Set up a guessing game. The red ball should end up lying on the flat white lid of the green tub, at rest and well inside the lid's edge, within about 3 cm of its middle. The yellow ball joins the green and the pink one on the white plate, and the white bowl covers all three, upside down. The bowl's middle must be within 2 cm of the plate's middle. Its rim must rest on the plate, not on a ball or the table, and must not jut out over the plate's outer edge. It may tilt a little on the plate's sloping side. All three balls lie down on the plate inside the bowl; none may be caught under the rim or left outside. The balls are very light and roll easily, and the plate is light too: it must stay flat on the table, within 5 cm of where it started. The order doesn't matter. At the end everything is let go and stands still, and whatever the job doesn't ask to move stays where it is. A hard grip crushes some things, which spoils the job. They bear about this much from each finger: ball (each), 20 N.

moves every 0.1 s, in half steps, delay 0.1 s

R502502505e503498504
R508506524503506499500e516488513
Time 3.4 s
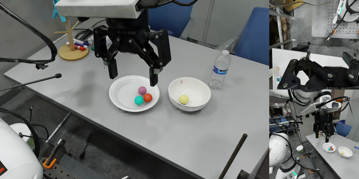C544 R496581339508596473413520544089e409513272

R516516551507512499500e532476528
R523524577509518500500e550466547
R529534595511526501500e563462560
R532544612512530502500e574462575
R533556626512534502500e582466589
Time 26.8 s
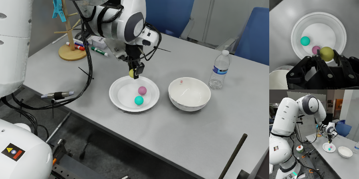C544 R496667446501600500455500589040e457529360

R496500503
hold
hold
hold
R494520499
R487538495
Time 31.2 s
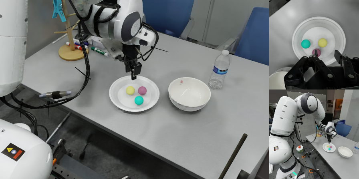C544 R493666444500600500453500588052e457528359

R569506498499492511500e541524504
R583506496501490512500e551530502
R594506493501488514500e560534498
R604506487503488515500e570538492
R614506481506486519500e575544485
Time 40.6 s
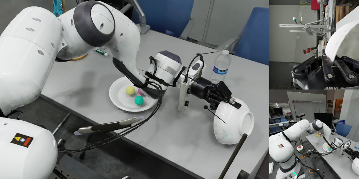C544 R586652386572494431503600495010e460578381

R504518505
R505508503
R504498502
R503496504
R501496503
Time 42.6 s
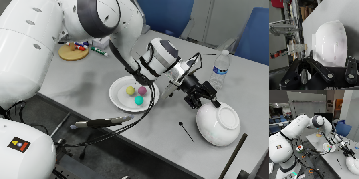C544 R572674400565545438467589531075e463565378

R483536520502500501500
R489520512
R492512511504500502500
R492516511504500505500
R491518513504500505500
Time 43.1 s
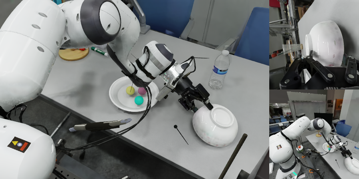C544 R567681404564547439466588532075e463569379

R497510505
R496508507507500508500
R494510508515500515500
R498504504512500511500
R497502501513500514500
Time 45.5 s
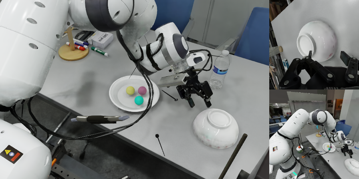C544 R563677409544580459442560555080e472550368

R518458496524500526500
R531478489524500526500
R538484488524500528500
R545486488524498526509
R544488489523498526509
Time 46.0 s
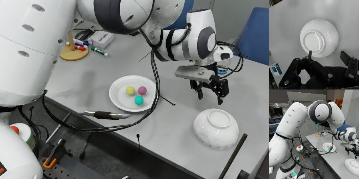C544 R570667407524595478432533565081e481540354

R527494492514500516507
R522496498511500513500
R518498505511498513500
R528496494513498514500
R526496489511500513500
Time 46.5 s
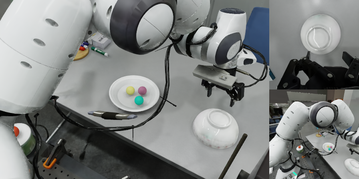C544 R578665404511599491428514568089e489541347

R508500502507500508500
R507498504505500507500
R511498501506500505500
R515496497507500508500
R515498497507498508500
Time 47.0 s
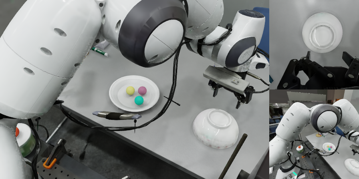C544 R582664403505600496428506569089e493543343

R512496502507498508500
R508498502504500505500
hold
R500502504
hold
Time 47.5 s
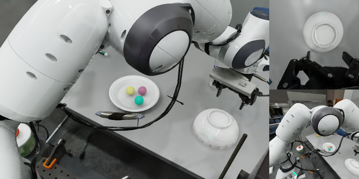C544 R584664402501600500427501569089e495545341

hold
hold
hold
hold
hold
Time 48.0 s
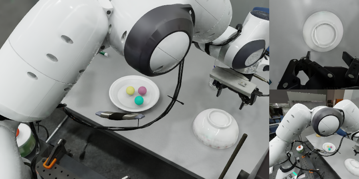C544 R584664403501600500428501569089e496546341

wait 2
R499516502
R499534502
R501554503
R503558504500500500500
R502552501
R501544498
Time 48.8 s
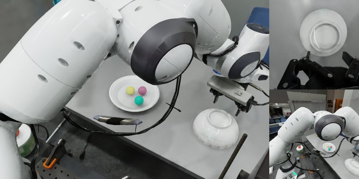C544 R583675403499600500428499569089e498551342

R491528486
R484514478
R477500474
R476496474
R476498474
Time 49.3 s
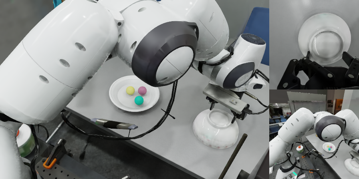C544 R580680399499600500428500569089e498551342

R476500472
R487498482
R495496493
R500498500500500500476
R500500500500500500476
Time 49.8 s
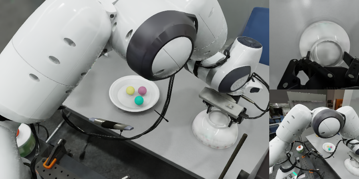C544 R576680395500600500428500569088e497546340

R501500498500500500478
R501500498500500500479
R501500498500500500479
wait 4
R500484500
R500468500
R497442501
R497430501
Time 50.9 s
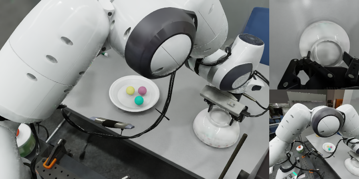C544 R577676395500600500428500569087e496544339

R497424501
R498426499
R496438500
R496448500
R497474501
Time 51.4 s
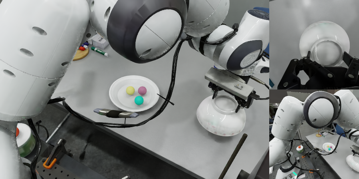C544 R577659395500600500428500569087e491535336

R498492499
hold
hold
R501496503
R501496503
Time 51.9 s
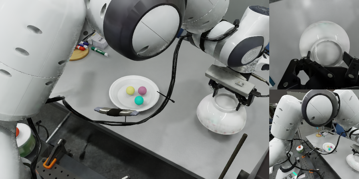C544 R577657395499600500428500569087e490534336

hold
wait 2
R483500516e495496506
R442504558e480490521
R383506610e459482539
R329508645e439474551
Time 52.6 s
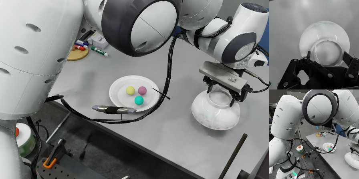C544 R569657403499600500427499569087e487533338

R294510642e426470551
R278510625e420470544
R277510602e421472538
R297508572e428474525
R343506541e444480516
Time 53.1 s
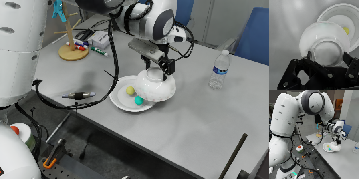C544 R512659437499600500427499569087e469526350

R412504517e467488507
R476502503e489496503
R505502498
R507502499
hold
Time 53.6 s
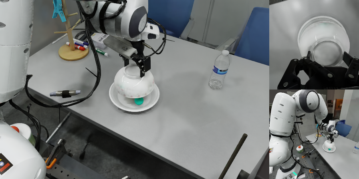C544 R496660441499600500428500569087e462524352

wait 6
R502520501
R504540502499500497490
R503552504
R501542503
R502528501
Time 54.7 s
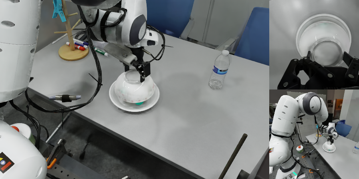C544 R496668441501600500427501569087e464527356

R503514499
R499514502
R499514502
R500518500
R502516501
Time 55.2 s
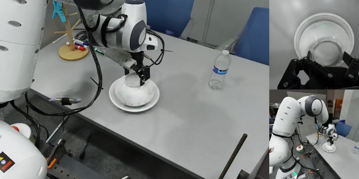C544 R496673441501600500427501569087e465530358

R500508500
R500508500
R500512500
R502512501
R502506501
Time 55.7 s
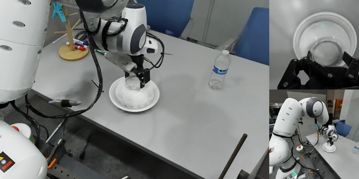C544 R496676441501600500427501569087e466532359

hold
R498502499500500500514
hold
hold
hold
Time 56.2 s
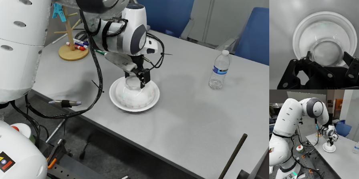C544 R496676441501600500427501569089e466532359

hold
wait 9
R513496514
R526492527
R532464533
R528440528
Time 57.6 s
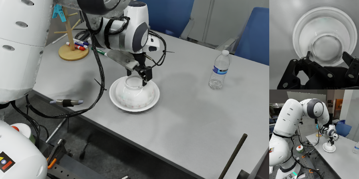C544 R500674445502600500428501569089e466532359

R518406518
R511392513
R507406508
R505428507
R502470505
